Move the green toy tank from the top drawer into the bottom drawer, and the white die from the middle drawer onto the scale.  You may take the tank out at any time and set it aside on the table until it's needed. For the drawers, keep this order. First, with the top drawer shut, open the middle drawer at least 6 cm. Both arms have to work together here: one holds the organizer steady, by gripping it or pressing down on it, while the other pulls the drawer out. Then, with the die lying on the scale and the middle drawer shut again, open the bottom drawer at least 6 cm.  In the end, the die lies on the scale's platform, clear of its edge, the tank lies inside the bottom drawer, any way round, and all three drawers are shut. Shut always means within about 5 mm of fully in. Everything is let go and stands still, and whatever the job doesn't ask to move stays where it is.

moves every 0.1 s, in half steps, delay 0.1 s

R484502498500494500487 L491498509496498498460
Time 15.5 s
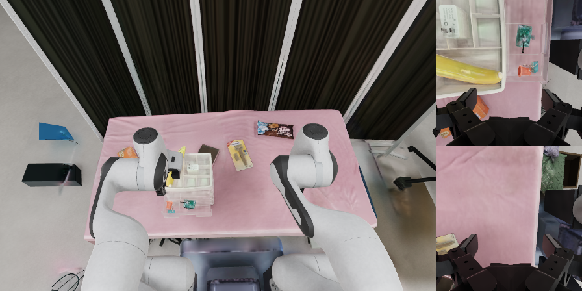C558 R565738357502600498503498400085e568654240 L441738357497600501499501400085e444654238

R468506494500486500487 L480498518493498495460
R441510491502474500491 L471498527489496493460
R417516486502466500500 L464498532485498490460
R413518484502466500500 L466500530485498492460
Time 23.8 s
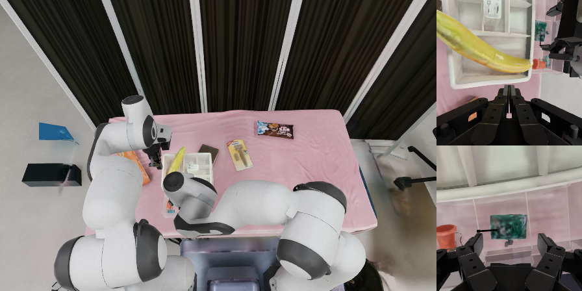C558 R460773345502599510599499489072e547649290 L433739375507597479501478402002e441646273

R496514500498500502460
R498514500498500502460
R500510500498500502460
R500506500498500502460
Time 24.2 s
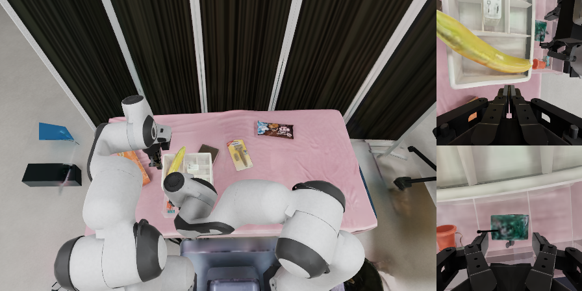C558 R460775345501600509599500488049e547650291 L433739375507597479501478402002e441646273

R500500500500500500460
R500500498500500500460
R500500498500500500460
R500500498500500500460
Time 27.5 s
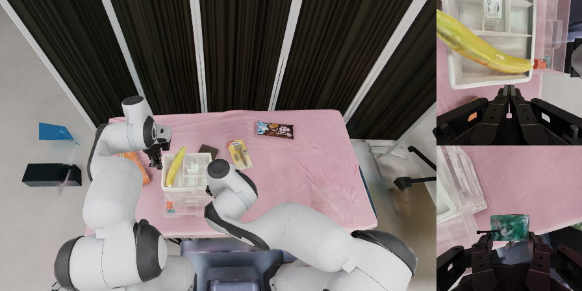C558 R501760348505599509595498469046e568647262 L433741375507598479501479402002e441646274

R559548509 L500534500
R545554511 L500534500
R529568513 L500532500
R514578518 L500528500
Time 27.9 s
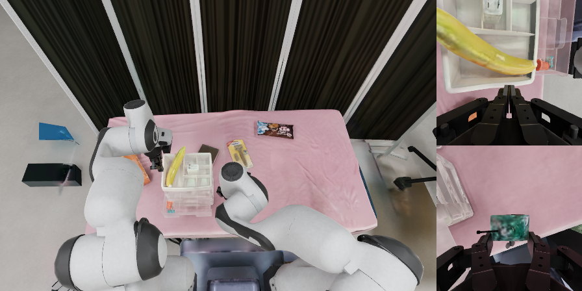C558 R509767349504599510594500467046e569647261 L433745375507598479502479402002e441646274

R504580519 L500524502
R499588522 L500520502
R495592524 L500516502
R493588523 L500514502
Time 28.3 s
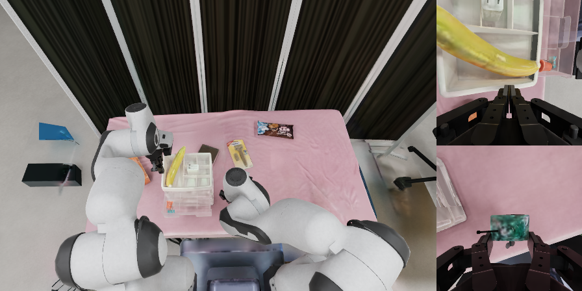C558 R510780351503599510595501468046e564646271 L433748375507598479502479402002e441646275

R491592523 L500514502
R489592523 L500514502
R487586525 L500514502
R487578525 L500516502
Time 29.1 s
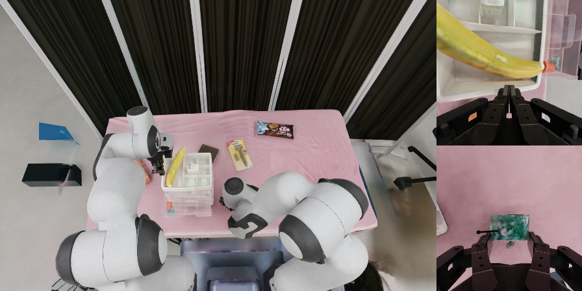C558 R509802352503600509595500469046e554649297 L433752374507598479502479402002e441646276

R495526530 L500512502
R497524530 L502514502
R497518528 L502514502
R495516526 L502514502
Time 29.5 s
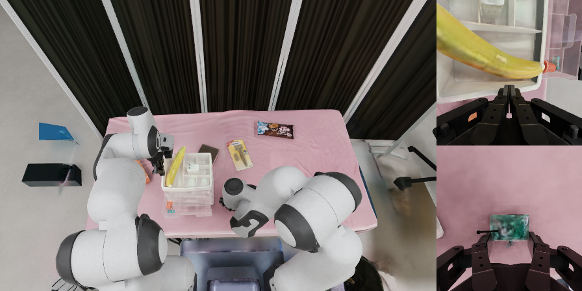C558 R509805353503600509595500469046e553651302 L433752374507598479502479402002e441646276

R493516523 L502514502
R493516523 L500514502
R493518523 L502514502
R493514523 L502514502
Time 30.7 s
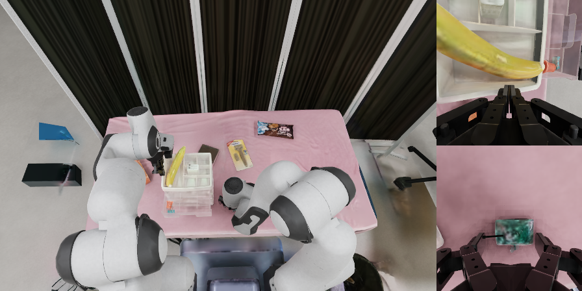C558 R508808356502600509595502467066e551653307 L433752374507598479502479402002e441646276

R504502500 L502514502
R504500498 L500514502
R502498498 L500514502
R502496498 L502514502
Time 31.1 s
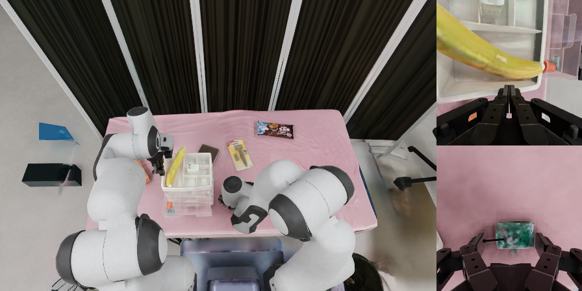C558 R508808356503600508594500467066e551654308 L433752374507598479502479402002e441646276

L502514502
L502514502
L502514502
L502514502
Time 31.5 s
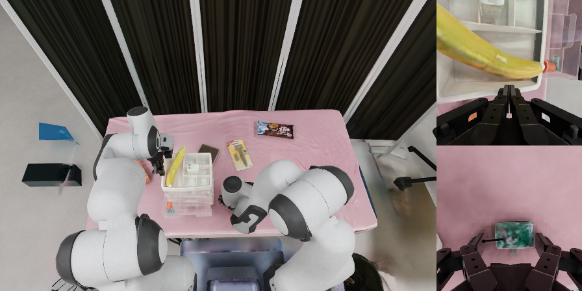C558 R508809356503600508594500467066e551654308 L433752374507598479502479402002e441646276

R500496498 L502514502
R500496498 L502514502
R500496498 L502514502
R500496498 L500514502
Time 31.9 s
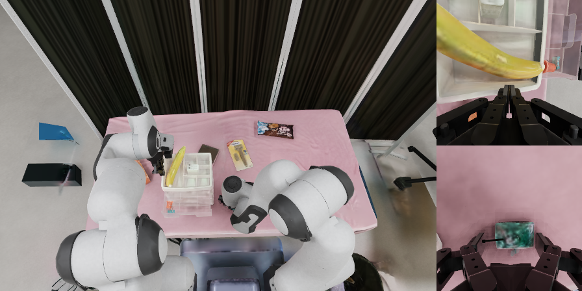C558 R508808356503600508595500467066e551654307 L433752374507598479502479402002e441646276

L500514502
L500514502
L502514502
L502514502
L502514502
L502514502
R502500496 L500514502
R502500498 L502514502
L502514502
L502514502
L502514502
R500484498502500500510 L502514502
R500466498502500500510 L502514502
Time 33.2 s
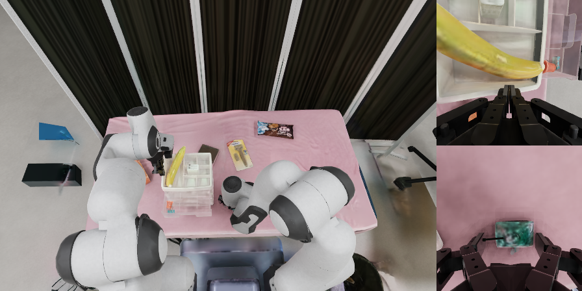C558 R508808356503600508594500467069e551653305 L433752374507598479502479402002e441646276

R498430484502496500507 L502514502
R499400472502494500500 L500514502
R498388445506486499500 L502514502
R501386424508480497500 L502514502
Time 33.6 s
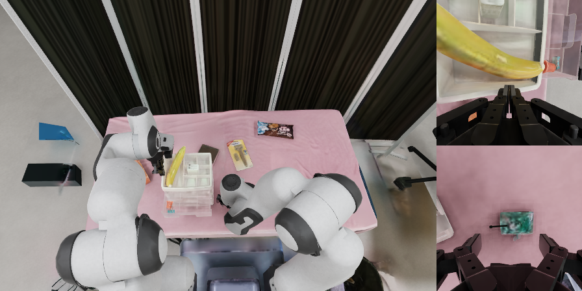C558 R506798352502600507595500469076e554649293 L433752374507598479502479402002e441646276

R503392406510476497500 L502514502
R500396397512474497500 L502514502
R483402401514474500509 L502514502
R466404409516472500509 L502514502
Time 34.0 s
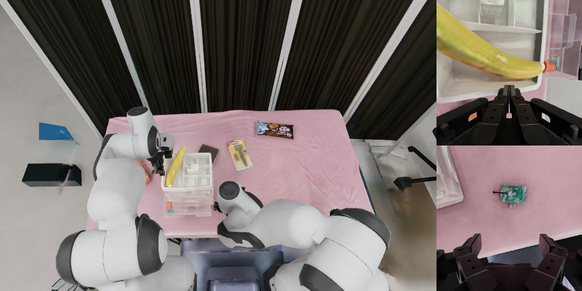C558 R504784338503599510598499480079e563646269 L433752374507598479502479402002e441646276

R443426437518476500506 L502514502
R424444461520478500500 L502514500
R420464479518484502500 L502514498
R410478492514488500500 L502514498
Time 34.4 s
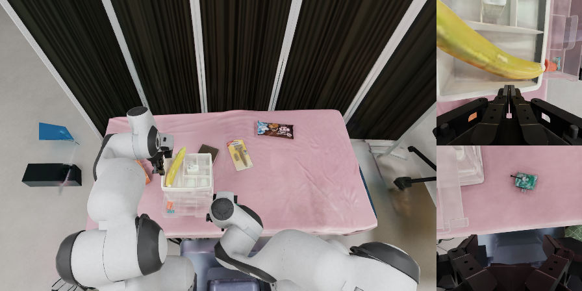C558 R496774329501598520600501493085e570648255 L432752375506598479502479402002e441646276

R401484501514488500500 L502514498
R398488508514490500500 L502514498
R404494533518492500500 L502514498
R411498556524494503500 L502514498
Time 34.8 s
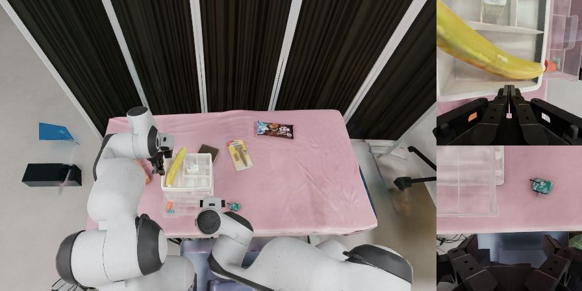C558 R485770328501595530600499500085e566649254 L432752375506598479502479402002e441646276

R432504579526496503500 L502514498
R450508587526498505500 L502514498
R461510590525500507500 L502514498
R465508591527500507500 L502514498
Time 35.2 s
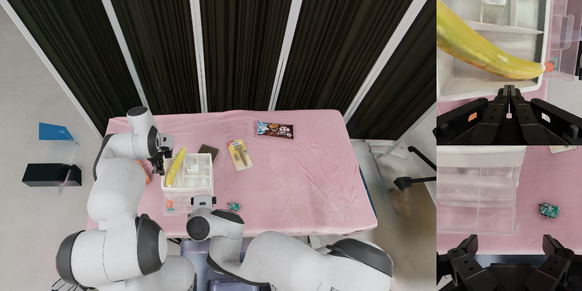C558 R480770340502589545600497502085e558648257 L432752375506598479502479402002e441646276

R465506589527500509500 L502514498
R464504586525500509500 L502514498
R465502572517500510500 L502514498
R465500560511498511500 L502514498
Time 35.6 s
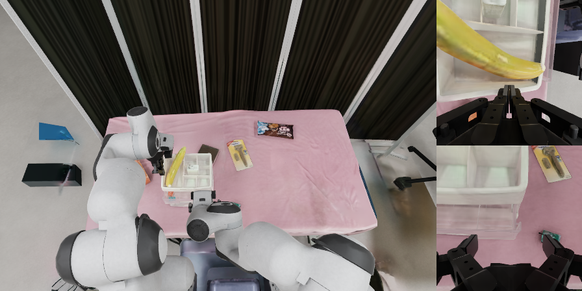C558 R480770352503581559600496501085e550649260 L432752375506598479502479402002e441646276

R464498548505498511500 L502514498
R465498540501498512500 L502514498
R464498534497498512500 L502514498
R464498532495498511500 L502514498
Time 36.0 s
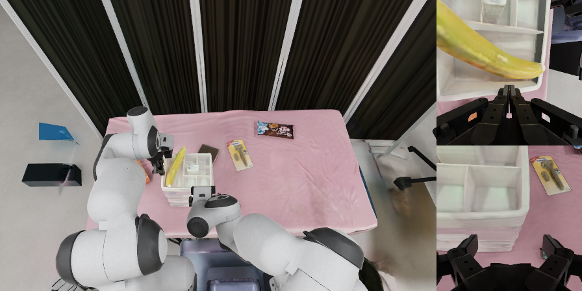C558 R480770359503578563600496501085e546649264 L432752375506598479502479402002e441646276

R465498522495498511500 L502514498
R468498516495498511500 L502514498
R470494513497498512500 L502514498
R470492513497498510500 L502514498
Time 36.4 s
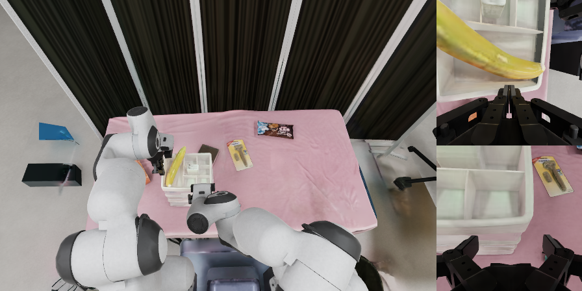C558 R479771360502579562600496501085e545649267 L432752375506598480502479402002e441646276

R470492513497498510500 L502514498
R470492513497498510500 L502514498
R472496497497498510500 L502514498
R478500481497498508500 L502514496
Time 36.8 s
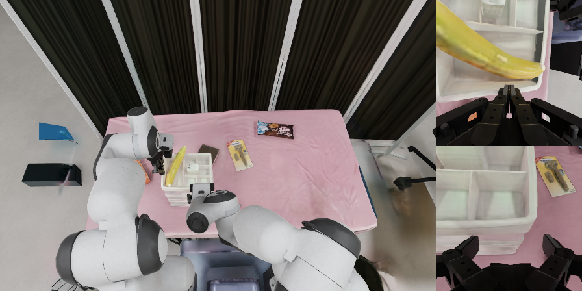C558 R478771360501579561600498501085e546649268 L432752375506598480502480402002e441646276

R479514457499498506500 L502514496
R477528435 L502514496
R481552439500498502500 L502514496
R497572457500502500500 L502514496
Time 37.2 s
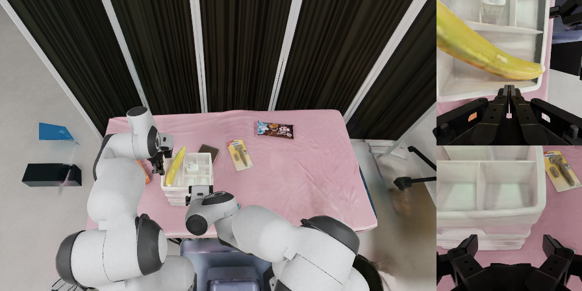C558 R474773355498579561600501502085e544649270 L432752375506598480502480402002e441646276

R512584483 L502514496
R516580502498508498500e421530503 L502514496
R511560505496506500500e427530485 L502514496
R512548516 L502514496
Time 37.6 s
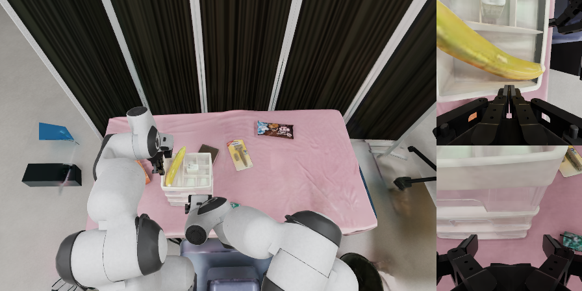C558 R474784353498580559600503500085e537651272 L432752375506598480502480402002e441646276

R514544520503502494500 L502514496
R516538516505502493500 L502514496
R516532518505502493500 L502514496
R516526518505502493500 L502514496
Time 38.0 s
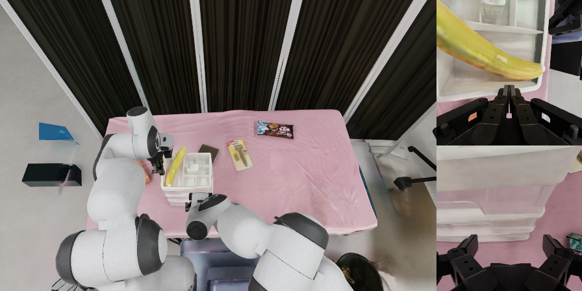C558 R474787356498581559600503499085e532654272 L432752375506598480502480402002e441646276

R516524520505502495500 L502514496
R516522518503502494500 L502514496
R518522516503502494500 L502514496
R516522516503502492500 L502514496
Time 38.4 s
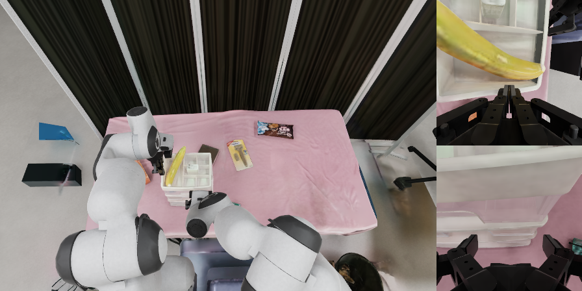C558 R473787359498580560600504499085e529655272 L432752375506598480502480402002e441646276

R516520514503500492500 L502514496
R517520512503500492500 L502514496
R519518510503500492500 L502514496
R519518510503500492500 L502514496
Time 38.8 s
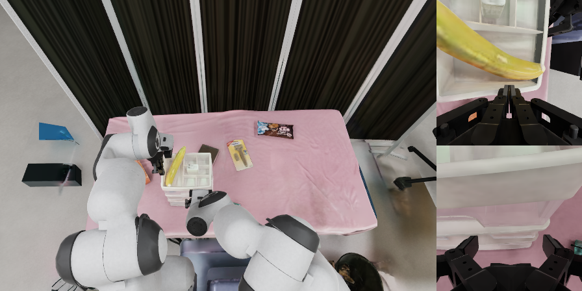C558 R473787360497580559600504499085e528656272 L432752375506598480502480402002e441646276

R519516510503502490500 L502514496
R519516510503502490500 L502514496
R521516510503500490500 L502514496
R521516509505500491500 L502514496
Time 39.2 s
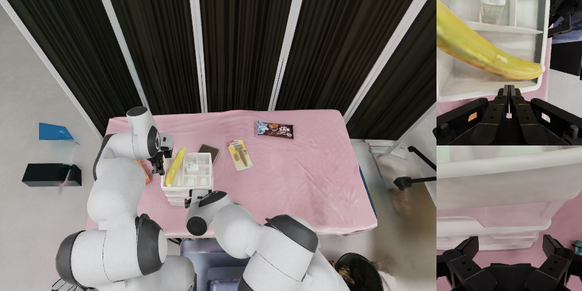C558 R473788360498580559600504499085e527657272 L432752375506598480502480402002e441646276

R521514507503502492500 L502514496
R518510504503502494500 L502514496
R512506501 L502514496
R508502499 L503514494
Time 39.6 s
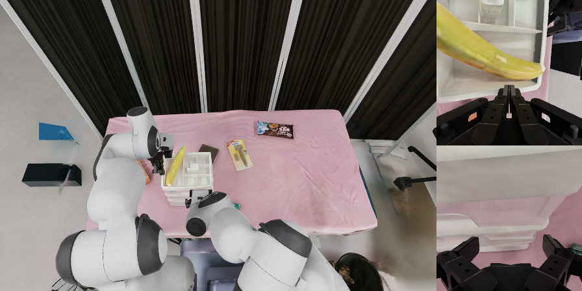C558 R475790361501579561600500499085e524658270 L432752375506598480502480402002e441646276

R504500496 L503514494
R499498492 L503514494
R497496492 L503514494
R497496492 L503514494
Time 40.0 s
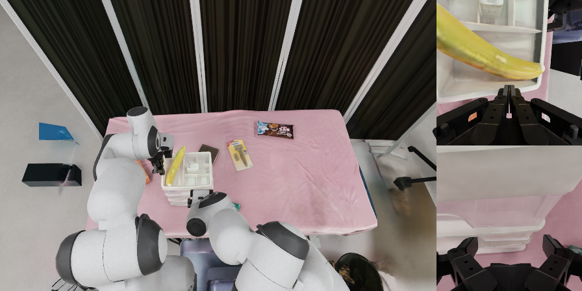C558 R476790362502579562600499498085e523659269 L432752375506598480502480402002e441646276

R497496492 L503514494
R497496492 L503514494
R497496492 L503514494
R497498492 L503514494
R497498494 L503514494
R497500494 L503514494
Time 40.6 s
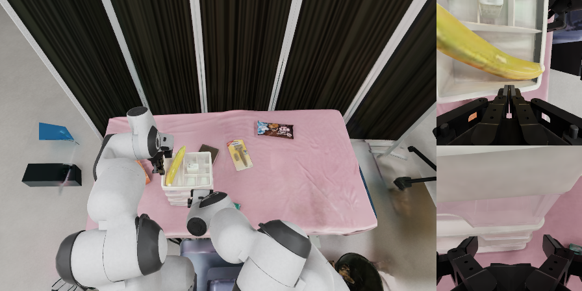C558 R476790361501580561600501498085e524658270 L432752375506598480502480402002e441646276

R498500496 L503514494
L503514494
L503514494
L503514494
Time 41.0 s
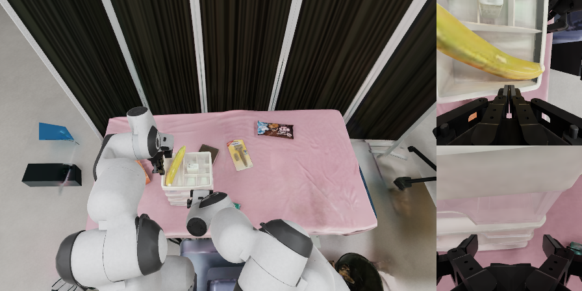C558 R475790361500580560600501498085e525658270 L432752375506598480502480402002e441646276

L503514494
L503514494
R499502508 L503514494
R499504512 L503512494
R499504512 L503514494
R499504512 L503514494
R499504512 L503514494
R499504512 L503514494
R497504510502500500469 L503514494
R495504507502500500469 L503514494
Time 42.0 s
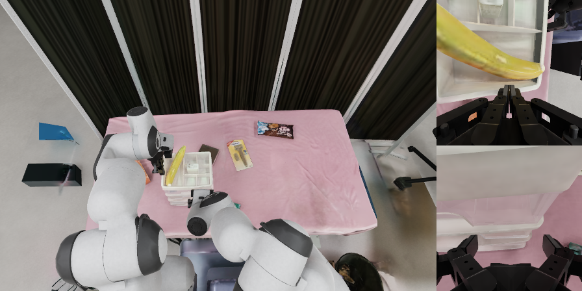C558 R476790361501580560600500498081e524658270 L432752375506598480502480402002e441646276

R491502505502498500473 L503514494
R498504504502500500482 L503514494
R504504504500502500489 L503512494
R504504504500502500489 L503512494
